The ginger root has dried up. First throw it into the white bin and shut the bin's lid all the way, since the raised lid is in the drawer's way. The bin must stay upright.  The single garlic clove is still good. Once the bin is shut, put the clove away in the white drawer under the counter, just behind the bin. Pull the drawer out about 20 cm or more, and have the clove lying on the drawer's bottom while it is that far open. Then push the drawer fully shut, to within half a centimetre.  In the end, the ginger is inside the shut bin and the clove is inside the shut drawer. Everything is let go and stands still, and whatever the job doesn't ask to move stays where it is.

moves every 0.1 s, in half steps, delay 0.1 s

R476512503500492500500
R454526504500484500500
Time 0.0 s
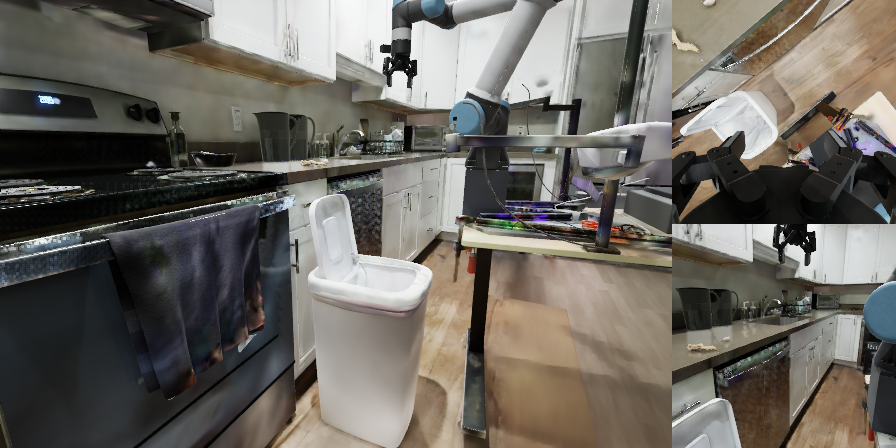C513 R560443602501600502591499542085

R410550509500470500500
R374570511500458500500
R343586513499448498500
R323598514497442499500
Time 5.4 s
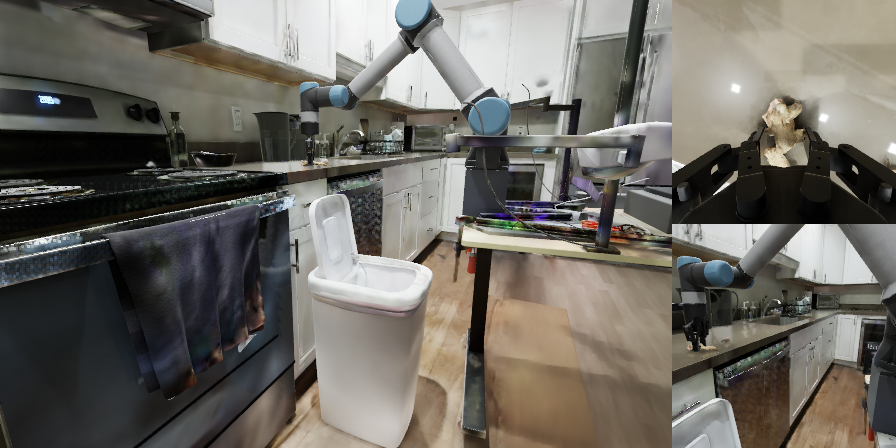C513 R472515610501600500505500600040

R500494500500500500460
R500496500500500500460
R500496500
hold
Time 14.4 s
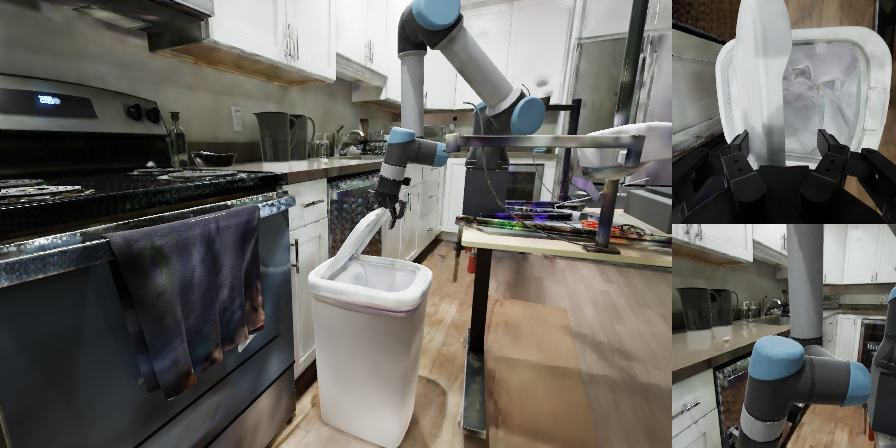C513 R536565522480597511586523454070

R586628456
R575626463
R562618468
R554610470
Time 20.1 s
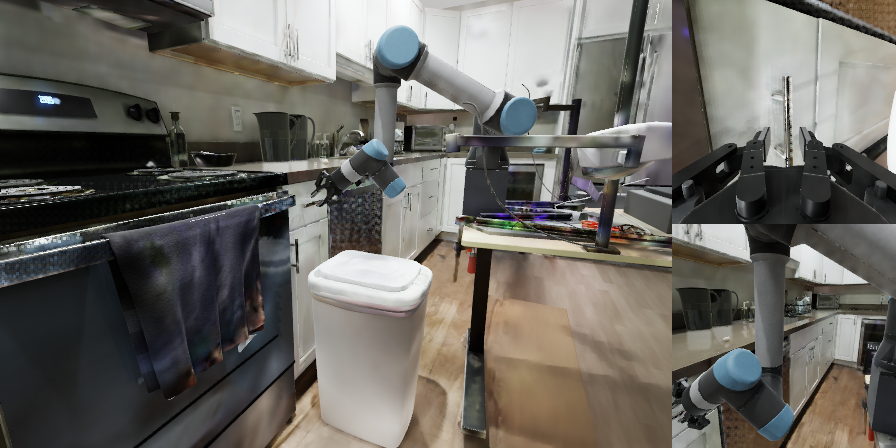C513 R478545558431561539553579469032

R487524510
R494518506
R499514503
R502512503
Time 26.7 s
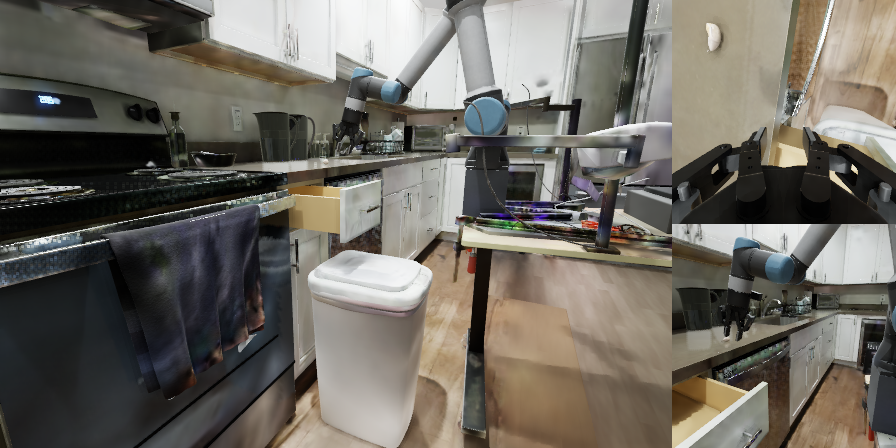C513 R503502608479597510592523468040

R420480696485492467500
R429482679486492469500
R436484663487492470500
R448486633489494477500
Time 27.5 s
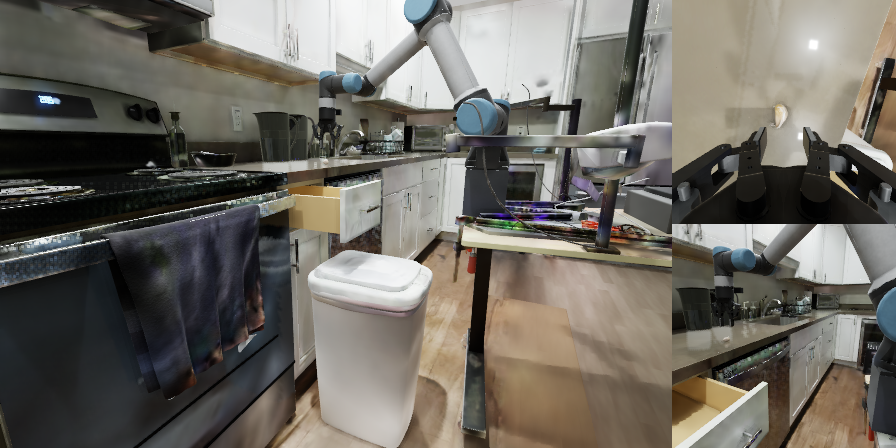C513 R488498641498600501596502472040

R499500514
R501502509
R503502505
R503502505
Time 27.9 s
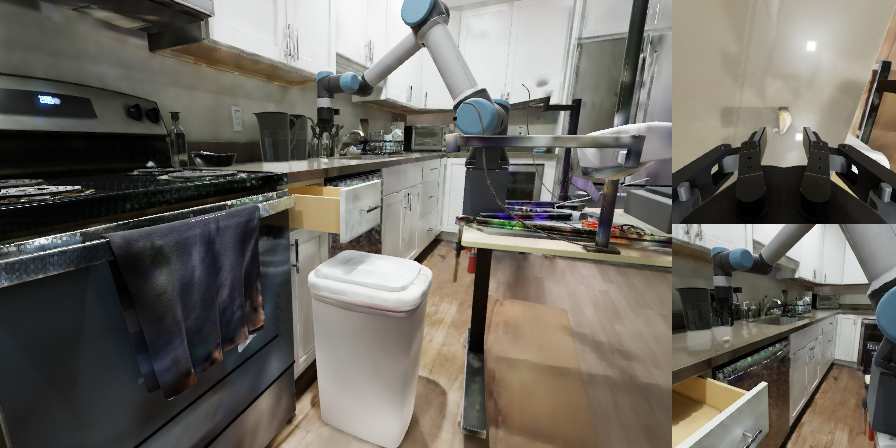C513 R487498644500600500596500472040

R504500502
hold
hold
hold
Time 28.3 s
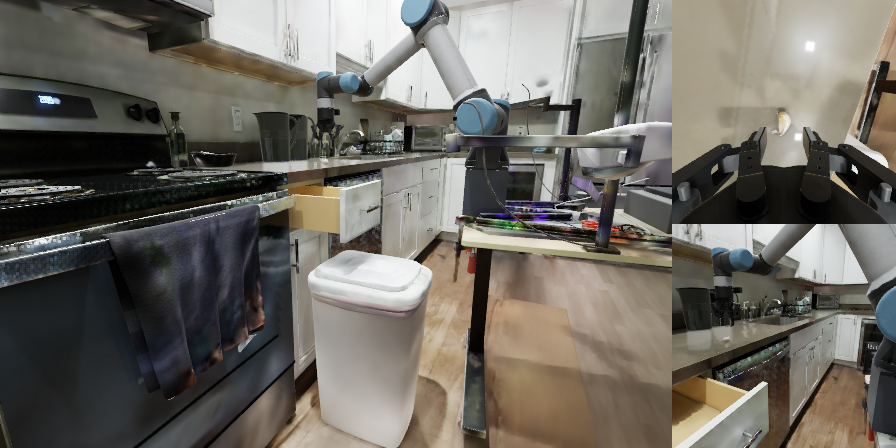C513 R488498644501600500596499472040

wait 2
R498522497501502502500
R497544495501504502500
R495564496
R495580496
R497576495
R497570495
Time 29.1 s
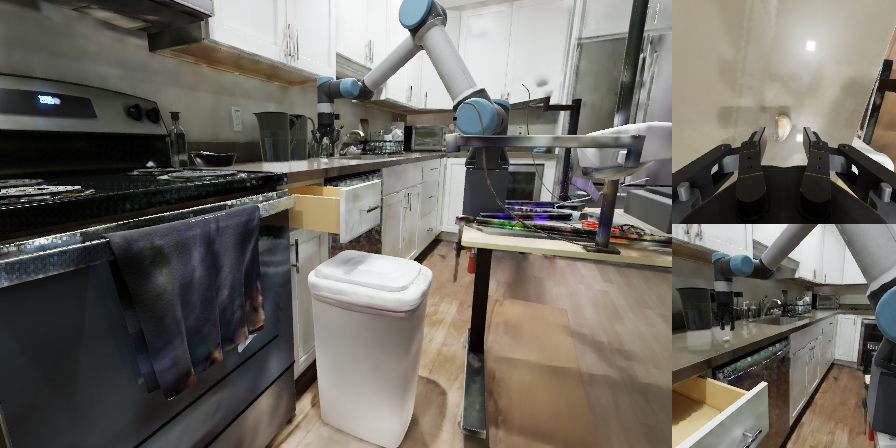C513 R488506644500600501596500471040

R497558495
R497550495
R498536497
R498524497
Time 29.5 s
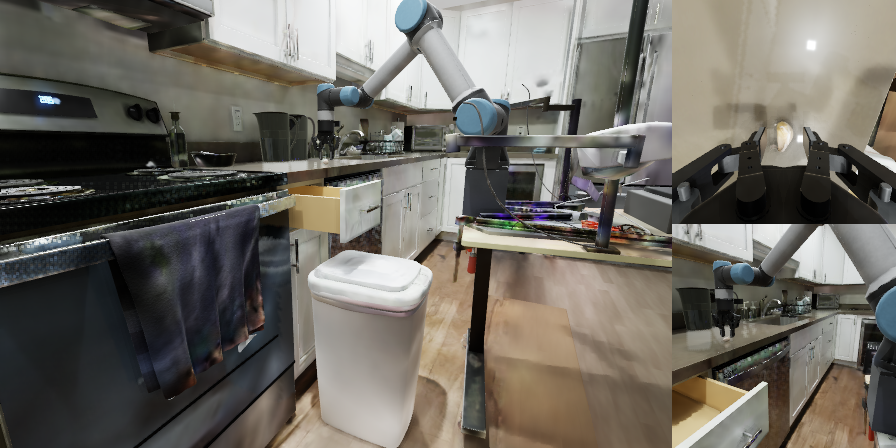C513 R488511644500600501596500470040

R498516497
R498510497
R498506497
R498504497
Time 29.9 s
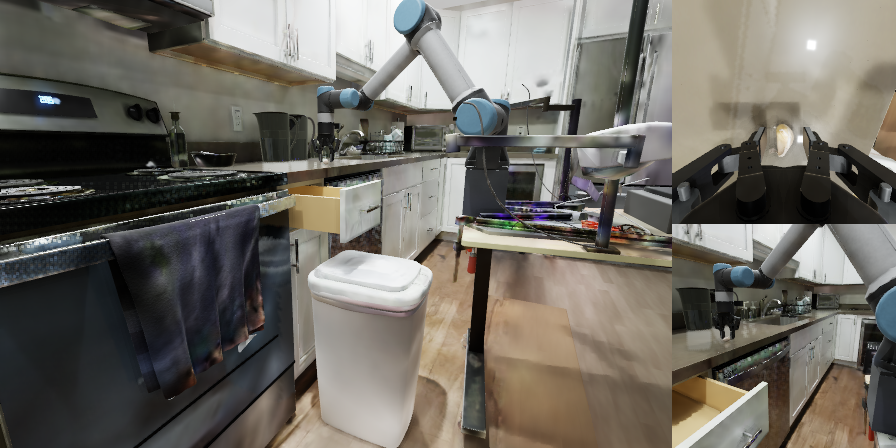C513 R487514644500600501596500470040

R498502497
hold
hold
hold
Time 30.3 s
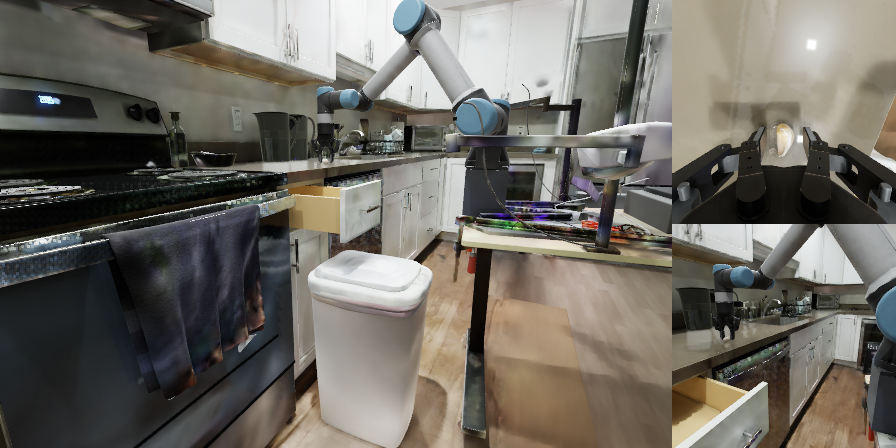C513 R487514644500600500596500471040

hold
hold
R501498502500500500460
R501498502500500500460
R501498502500500500460
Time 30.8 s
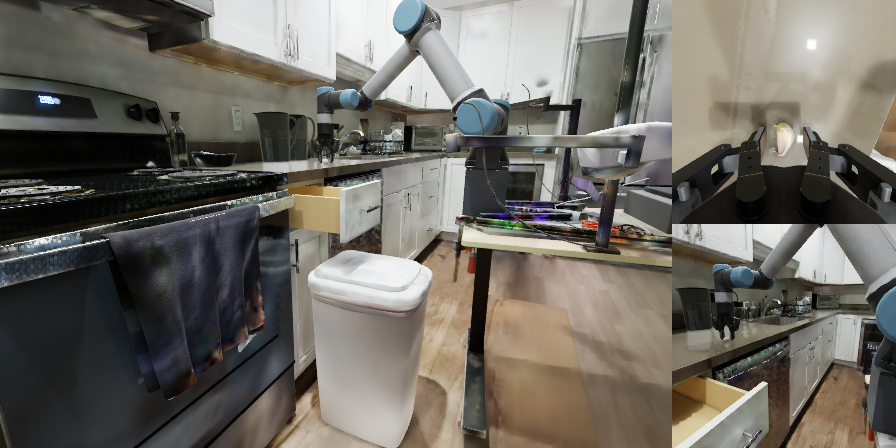C513 R487514644500600500596500471040

hold
R501500502500500500469
R501500502500500500482
R501470502500500500482
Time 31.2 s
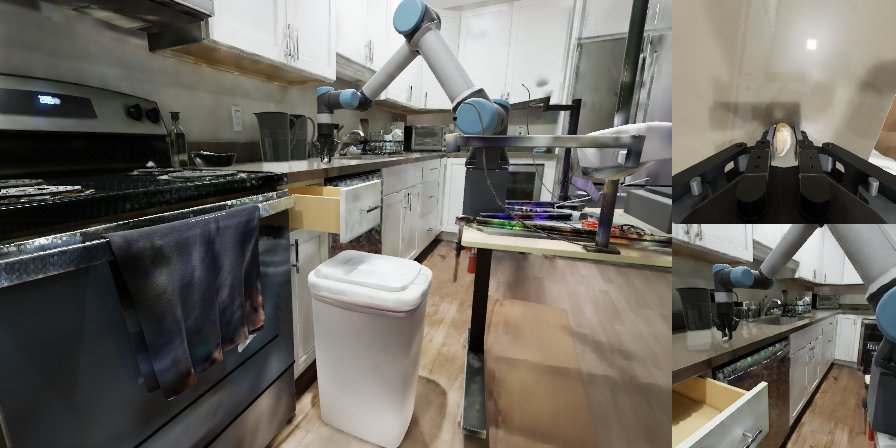C513 R487514644500600500596500471018

R501442502500500500482
R504408467500502500490
R504382435500504500490
R506402380500506500490
R509430337500508500490
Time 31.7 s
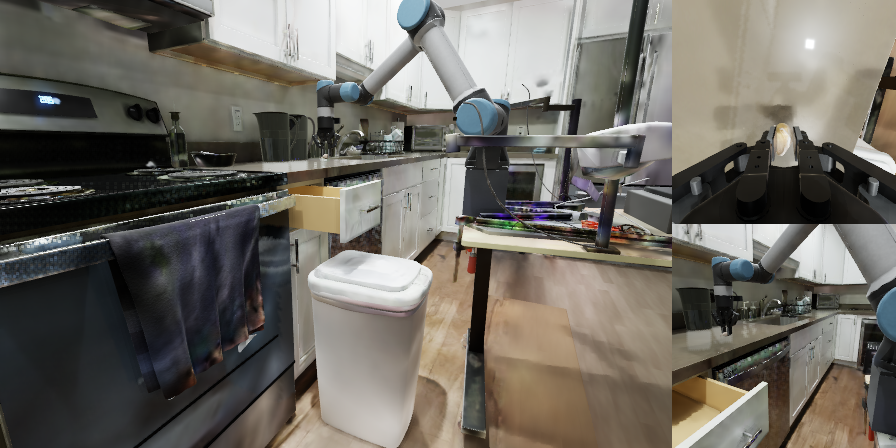C513 R488506641501600500595500470018

R511462306501510502490
R513486286501512502490
R514498276501512502490
R515504273501512502490
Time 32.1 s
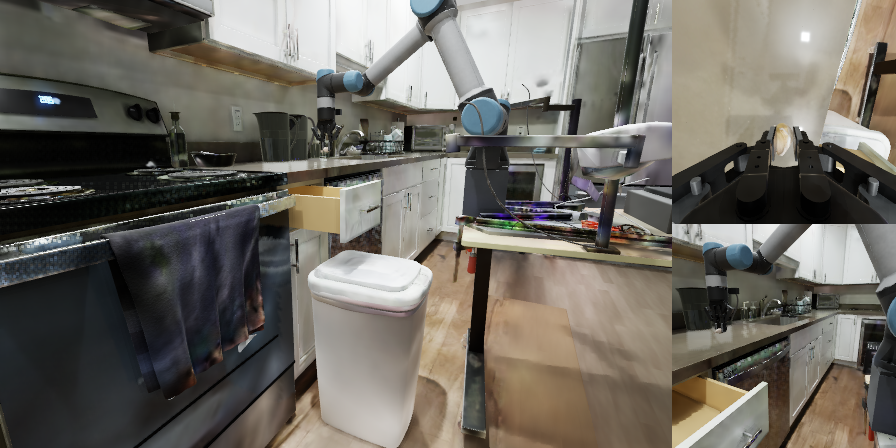C513 R489500619501600500594499466018

R516506270501512502490
R516506270501512502490
R516506270501512502490
R516506270501512502490
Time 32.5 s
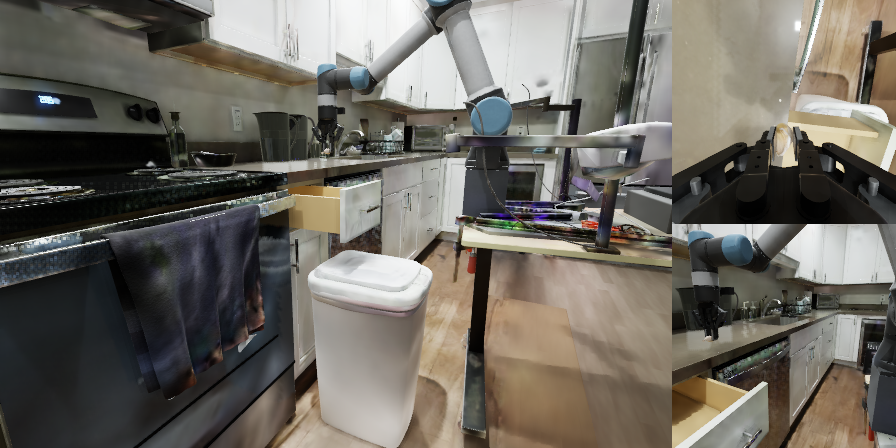C513 R491502588501600500592499461018

R514518271501512502490
R515528273501512502490
R512570303501514502490
R511610333501514502490
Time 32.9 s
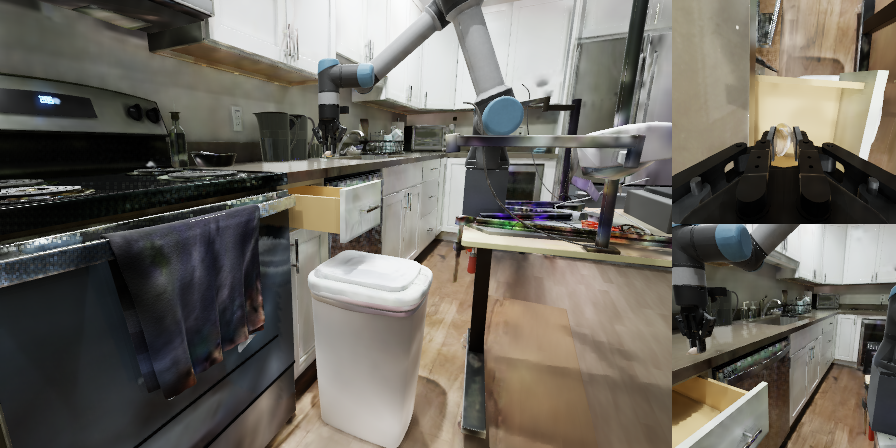C513 R492504565500600500590500457018

R509652386500514500490
R507682429500512500490
R504690460500508500490
R504692479
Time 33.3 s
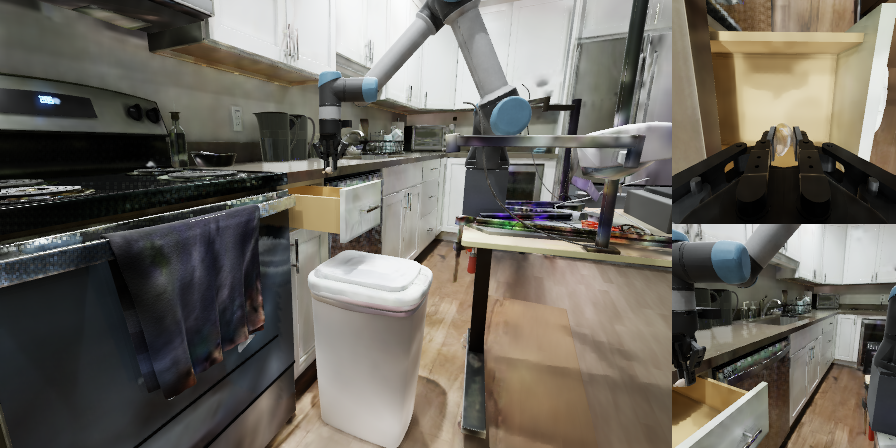C513 R493519549500600500588500452018

R503682489
R503672494
R502646496
R503622498
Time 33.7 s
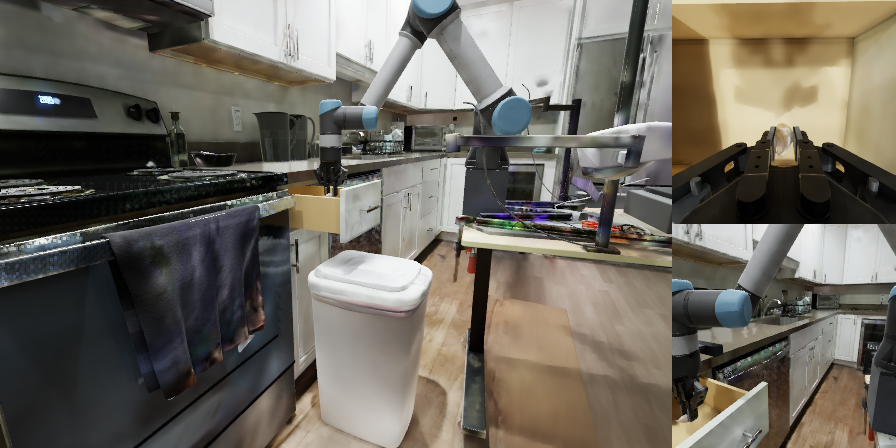C513 R493541547500600500587500451018

R503594498
R501576497
R499550498
R499532498
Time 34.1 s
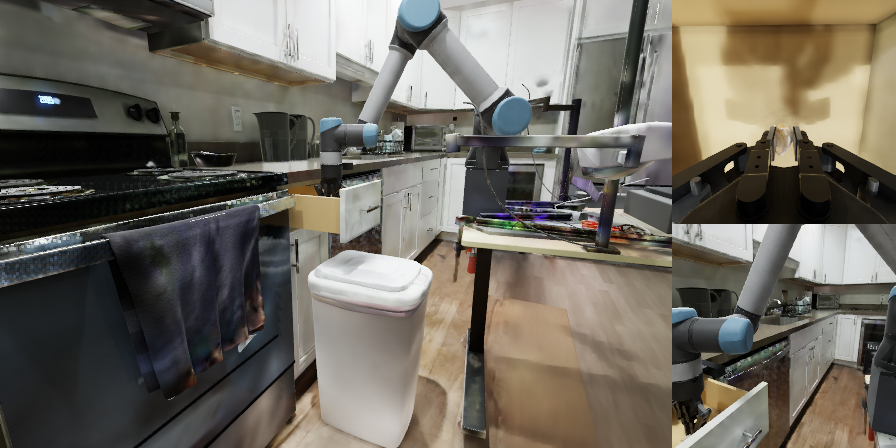C513 R494554547500600500587500450018

R499518498
R499510498
R499506498
R497504499
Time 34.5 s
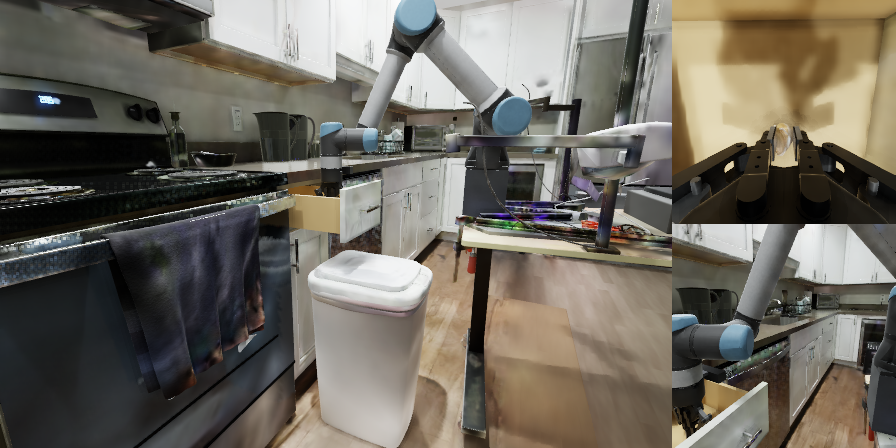C513 R494557547500600500587500450018

hold
hold
hold
R499496498500500500526
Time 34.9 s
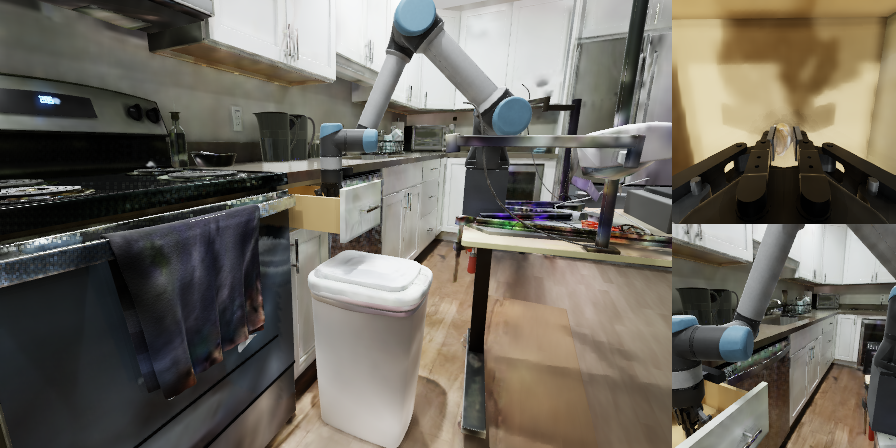C513 R493557547500600500587500450018

R500492500500500500526
R502466499500500500526
R500440500500500500526
R500394500500500500523
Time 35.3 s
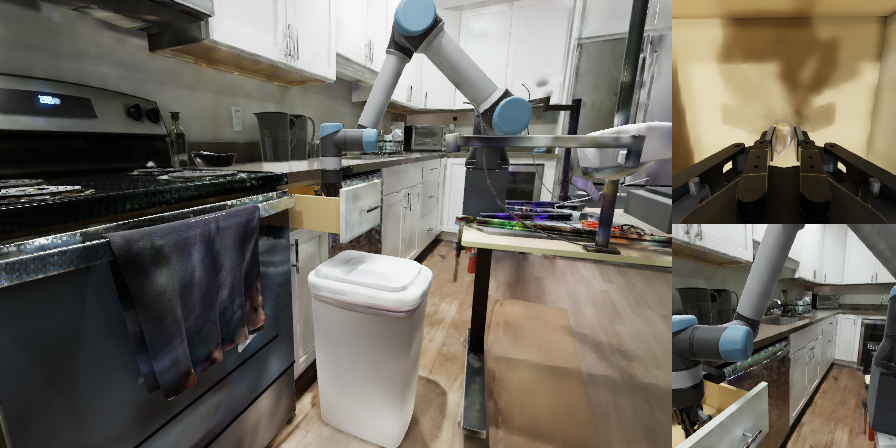C513 R493556547500600500587500451028

R500356500500500500508
R504324500
R510302497
R544312481505500509493
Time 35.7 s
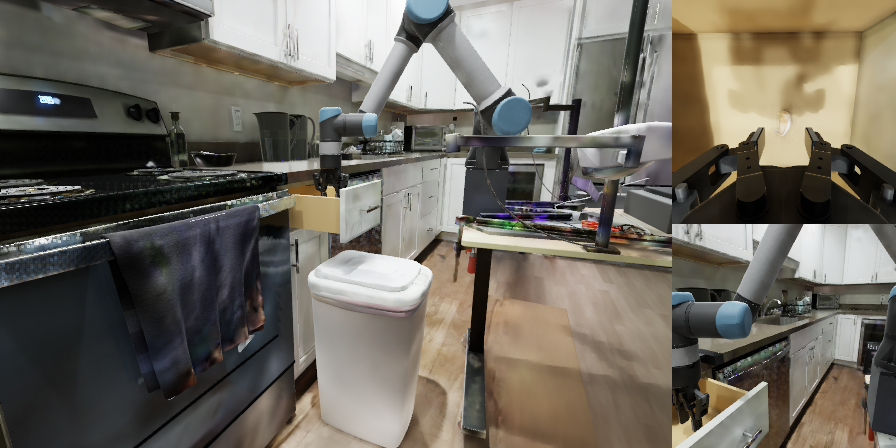C513 R493542547500600500587500451044

R580330462509500520493
R622378442516500530484
R652422427521500539484
R672460417524500544479
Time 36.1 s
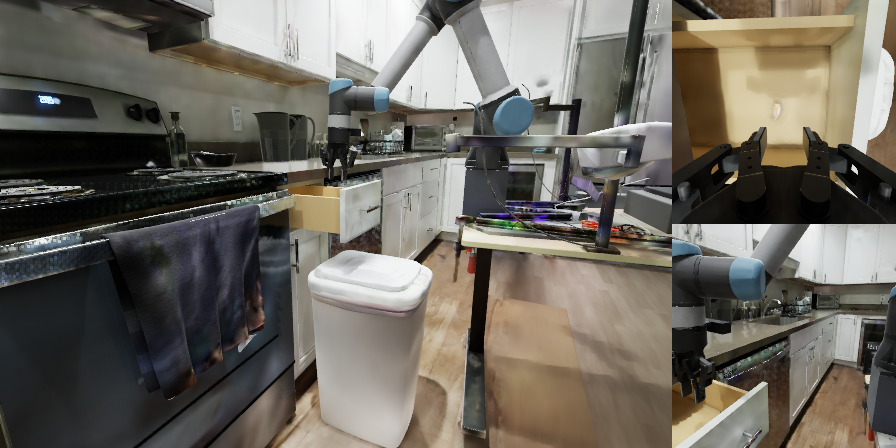C513 R503521542492600505587509451037

R683482413527500547482
R676514417528500551478
R668538422529502553481
R630574442529502553483
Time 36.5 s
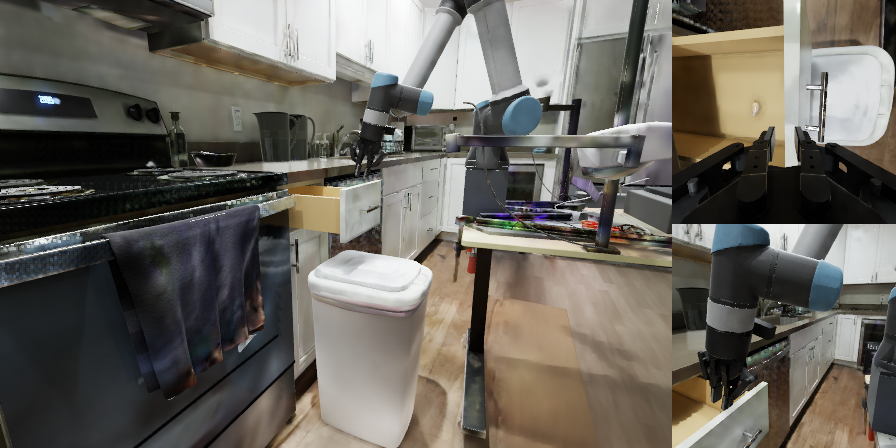C513 R521520532475596514583529453021

R597606459527502549486
R560628479525500546489
R534642491523500542492
R515634503520500534493
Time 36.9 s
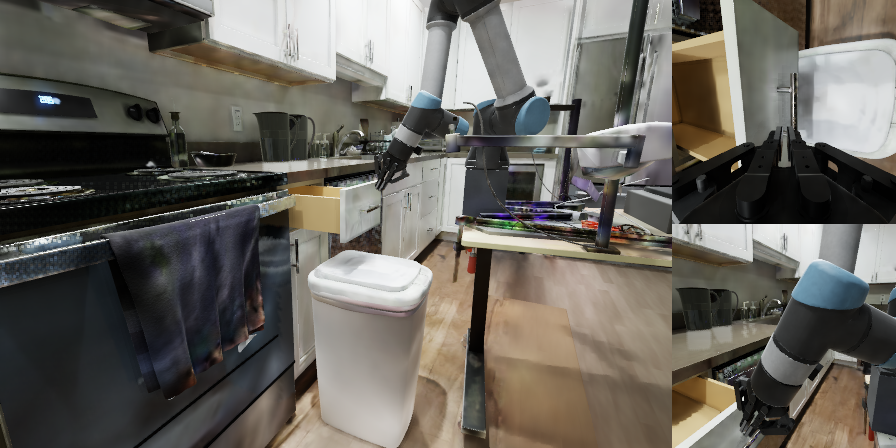C513 R533534526454585526574553458005

R505624509516500528495
R492600514511500519500
R481582518507500512500
R474554520504500507500
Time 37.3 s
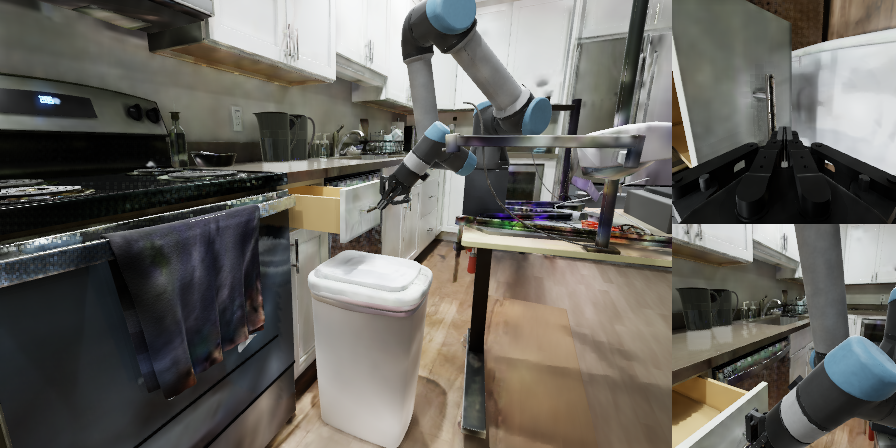C513 R533548527445578531567563461001

R471534522
R468518524
R463508524
R453504530
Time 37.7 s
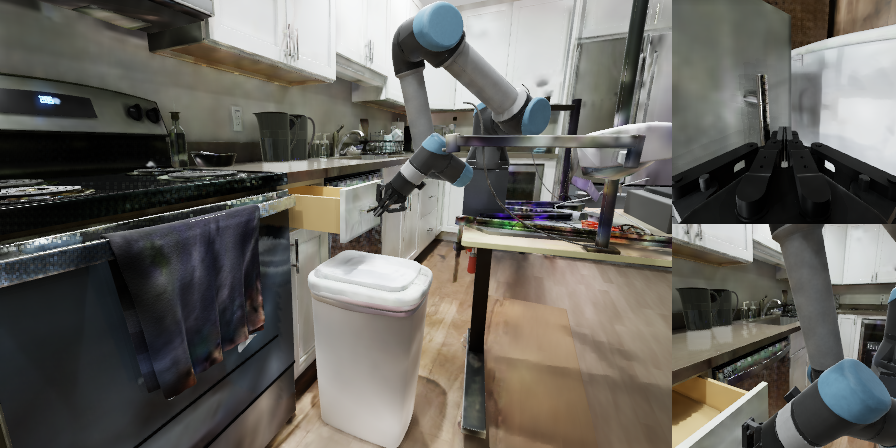C513 R530552529444577532566564462001

R441500537
R423500547
R410500555
R394498565
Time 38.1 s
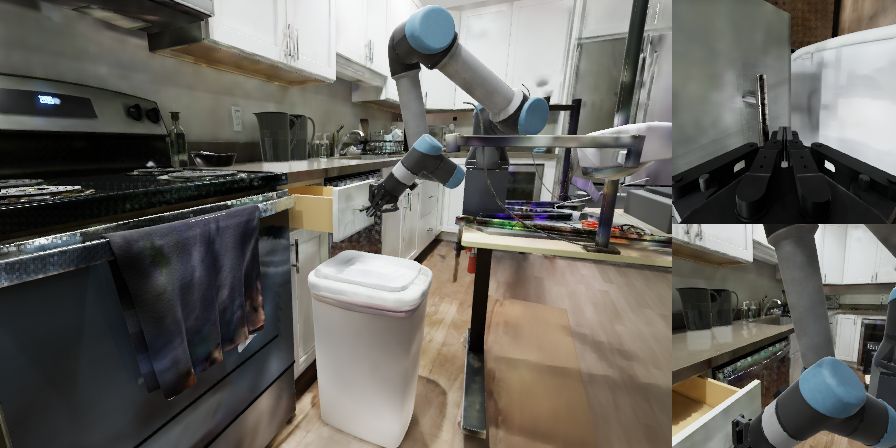C513 R524553532444576532566564462001

R384496571
R375494576
R369494577
R367492578
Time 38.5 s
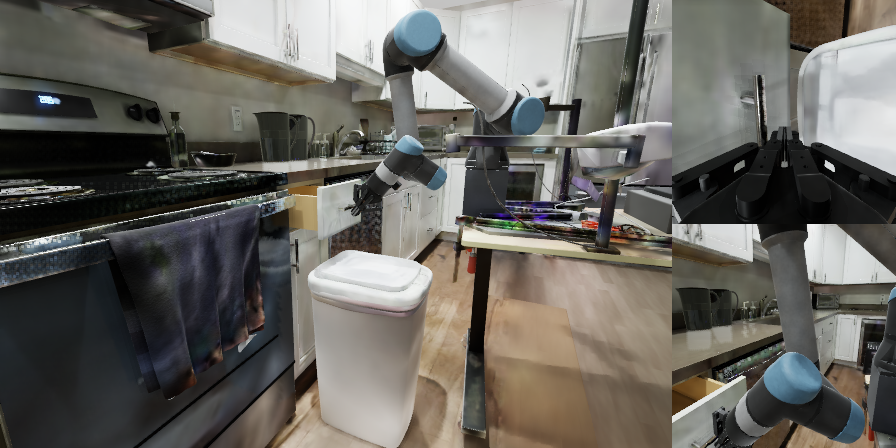C513 R511554540444577532567564462001

R367492578
R373492577
R380492573
R394492565
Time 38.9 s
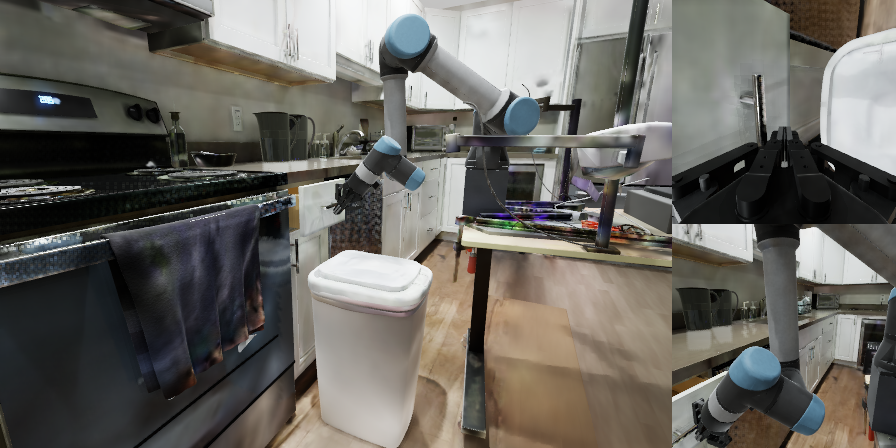C513 R494554549444577532567564462001

R408490557
R427492545
R442492539
R461494528
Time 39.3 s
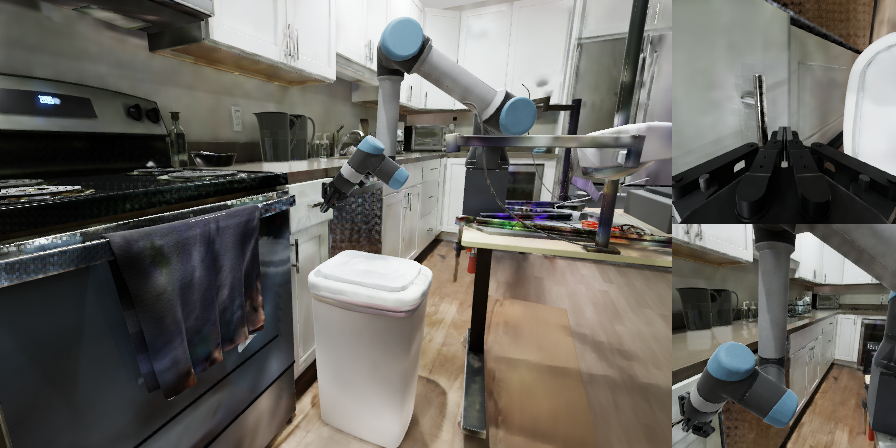C513 R483553555444577532567564462001

R476496519
R487496513
R493498509
R497498506
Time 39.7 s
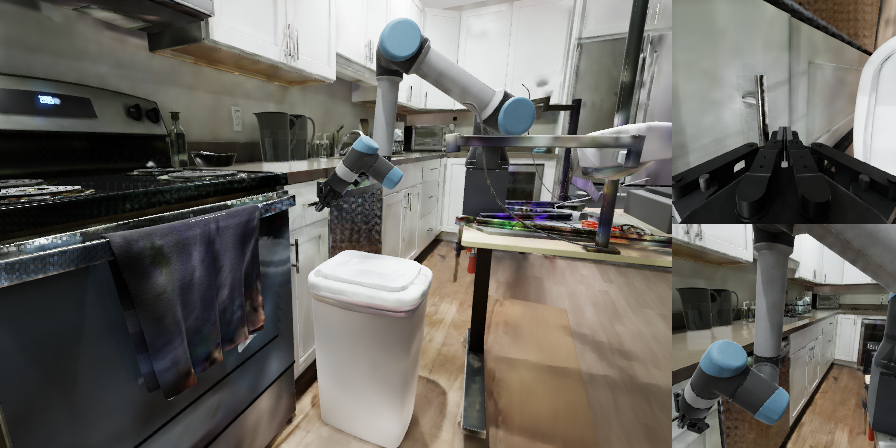C513 R481553557444576532566564462001

R499498505
hold
hold
hold
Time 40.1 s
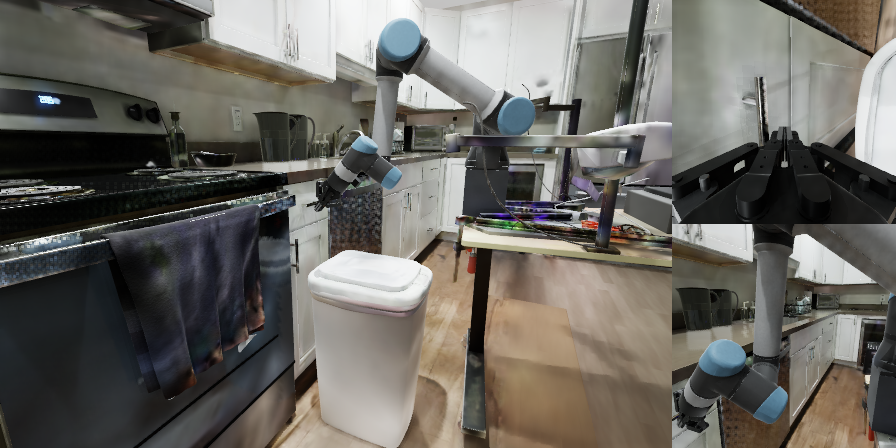C513 R480553558444577532566564462001

R498498501
R497498502
R495498503
R493498504
R491498505
R492498502
R492498502
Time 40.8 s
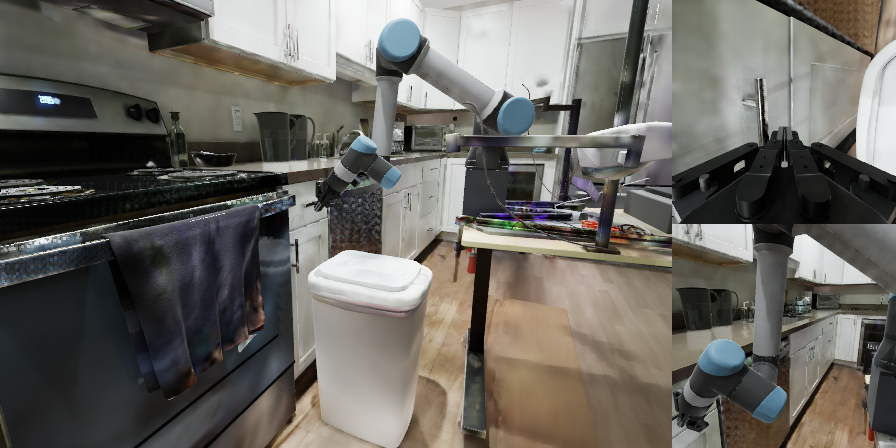C513 R480553558444577532567564462001

R500500500
hold
R502500499
hold
R524490486
R547480473
R574452456500500500532
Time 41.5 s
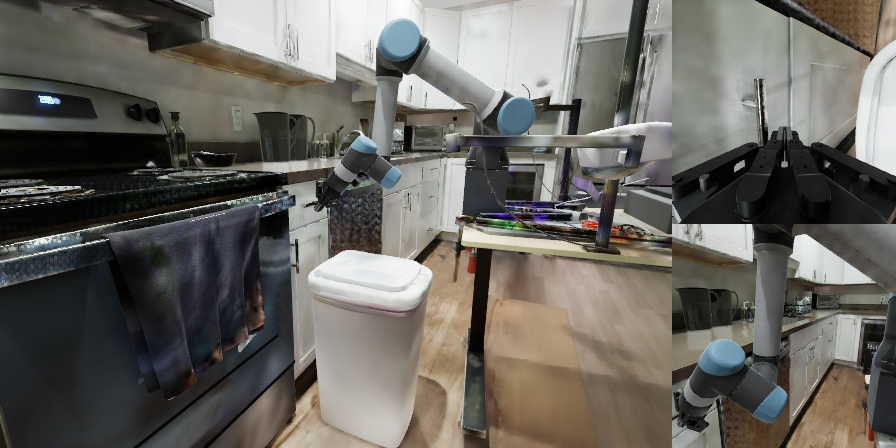C513 R481553558444577532567564462001

R597426443500500500532
R602406437500500500540
R604392436500500500540
R590400445500498500540
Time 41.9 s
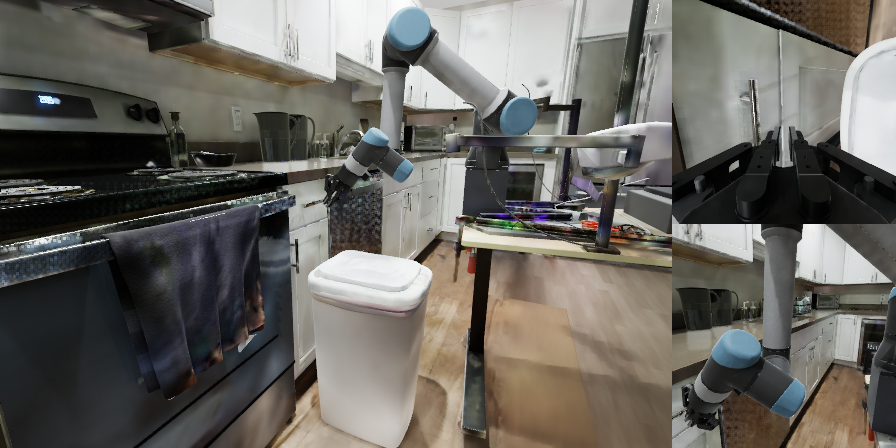C513 R490546552445577532567564462018

R577410453500498500540
R554438466500498500540
R535460477500500500540
R521478485500500500539
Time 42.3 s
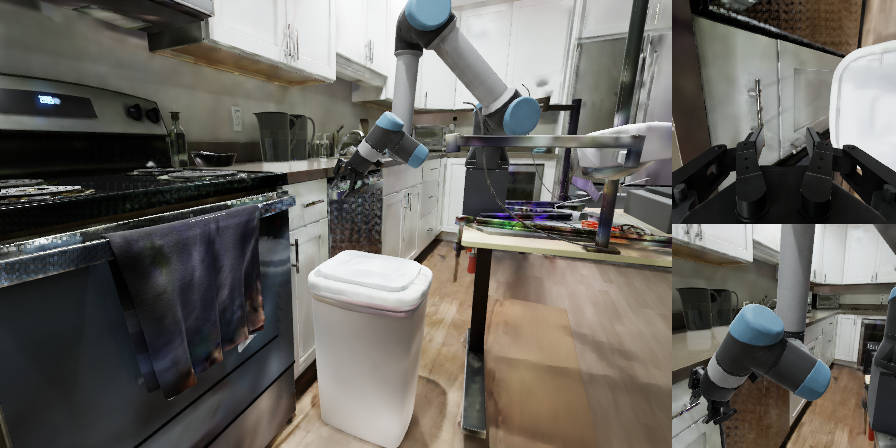C513 R500534547445577532567564462058

R511488491500500500527
R507494491500500500513
R503496494500498500505
R503498494
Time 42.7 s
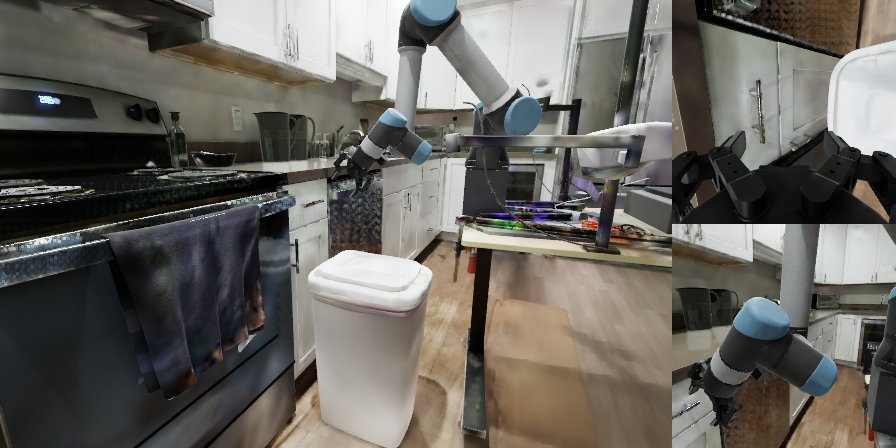C513 R501533546445577532567564462084

R502500496
hold
hold
hold
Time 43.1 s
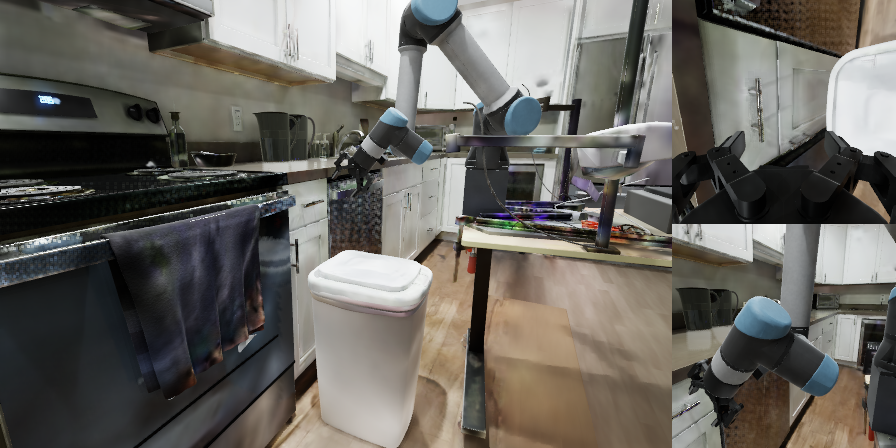C513 R502533546445577532567564462085

hold
hold
hold
hold
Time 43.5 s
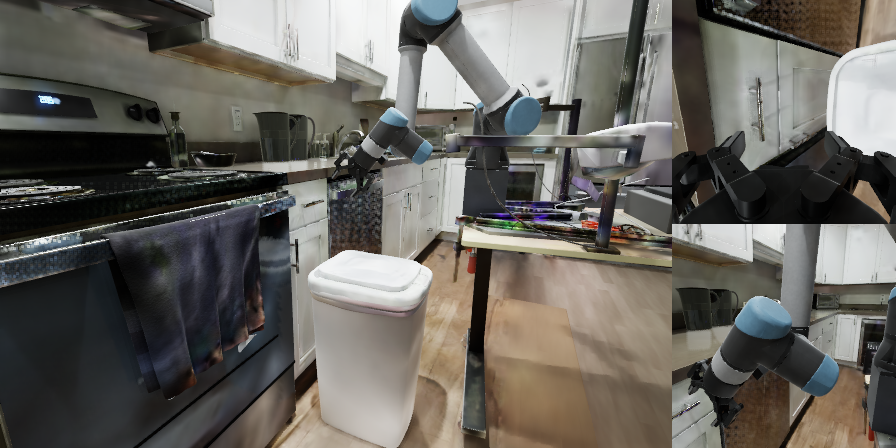C513 R502533545444577532567564463085

hold
hold
hold
hold
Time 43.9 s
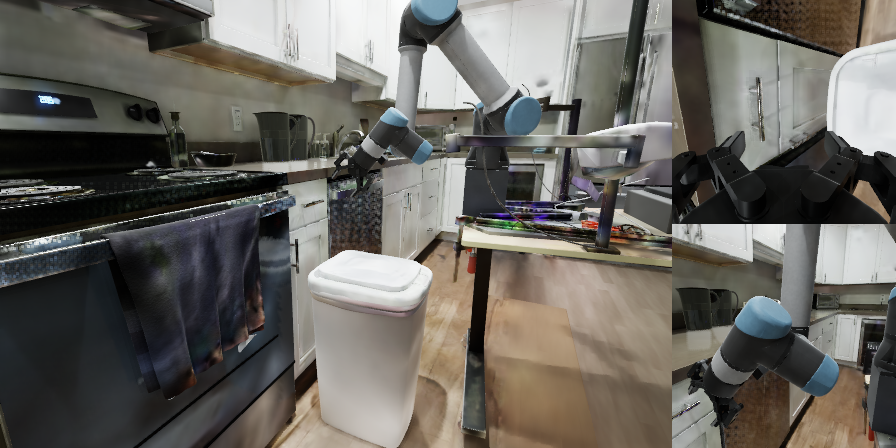C513 R502533545444577532567564463085

hold
hold
hold
hold
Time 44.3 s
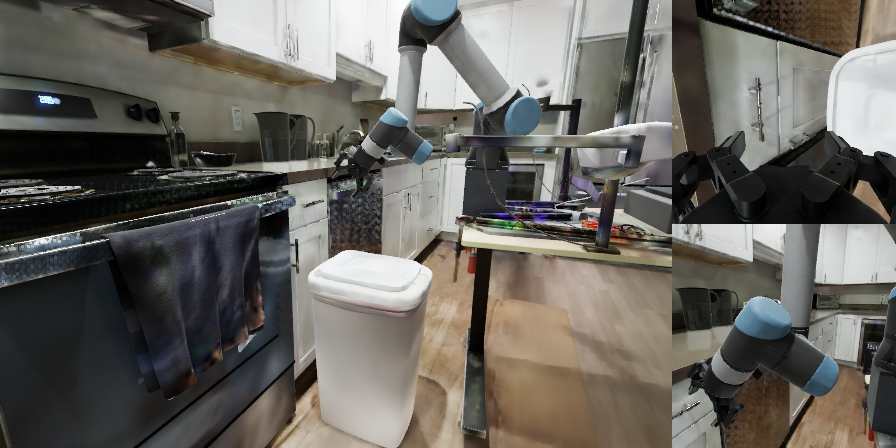C513 R502533545444577532567564462085

done
